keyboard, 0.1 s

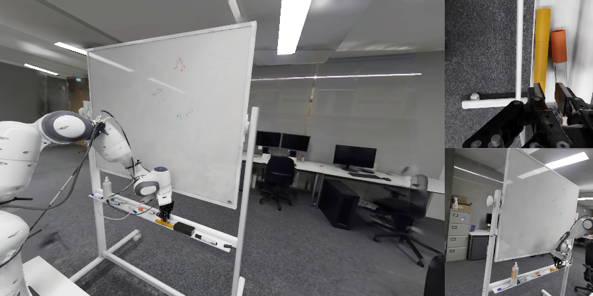R -295 618 778, 5 99 14, 33 -15 93, 21. Camera 669, 1 19 98, 100 -8 0

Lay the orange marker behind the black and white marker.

> f3 k1
